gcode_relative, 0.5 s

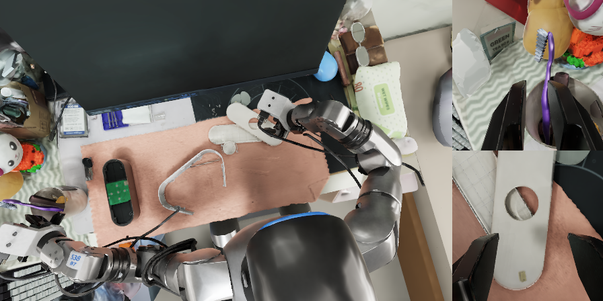R 269 -78 54, 20 38 -90, 76 -64 -10, 54. L 153 515 167, 49 75 -45, 80 -59 -10, 17. Camera 162 64 743, 8 -2 -100, -22 -98 0

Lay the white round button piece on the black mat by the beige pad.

T1 G91 G1 X-29.9 Y92.1 Z-3.7 A-10.9 B-3.9 C25.0 S53.8
T2 G91 G1 X0.0 Y0.0 Z0.0 A0.0 B0.0 C0.0 S17.2
